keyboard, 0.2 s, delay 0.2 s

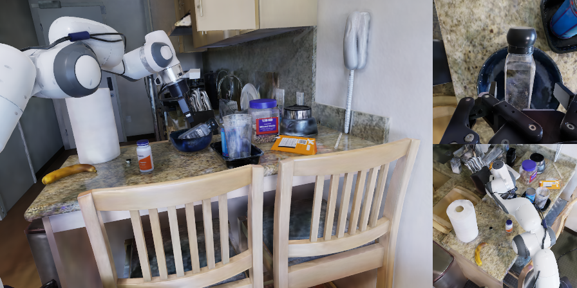R -113 218 1100, 30 95 8, 4 7 -100, 85. Camera 347, -2 29 96, 100 8 0

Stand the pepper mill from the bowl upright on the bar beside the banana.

> d6 f19 w2 x1
